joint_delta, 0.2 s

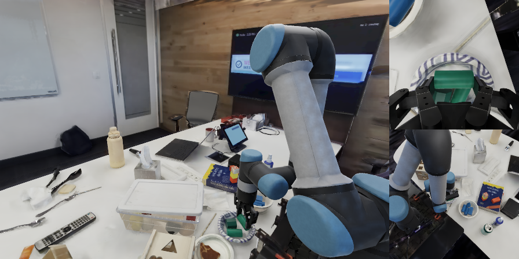R joints -212 -54 150 -184 -90 87, 327 -51 60, -3 1 -100, -87 50 3, 57. Camera 91 546 662, 62 -71 -34, -75 -66 3

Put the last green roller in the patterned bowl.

R495535494471503491466
